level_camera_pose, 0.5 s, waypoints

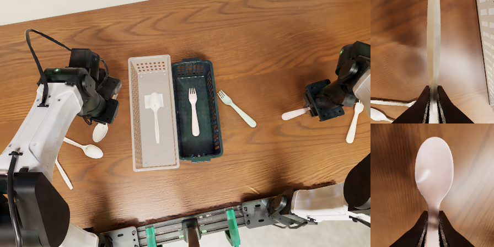R 369 684 189, -1 100 -1, 29 0 -96, 14. L -226 681 167, -1 100 -1, 96 1 -29, 9. Camera 753, 1 98 21, 100 -1 0
R592671297499600499529500404014 L444670292499600499596501471009

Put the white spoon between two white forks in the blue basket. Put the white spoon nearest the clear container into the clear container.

R573666296499600499560500420000 L463657293500600498600500501000
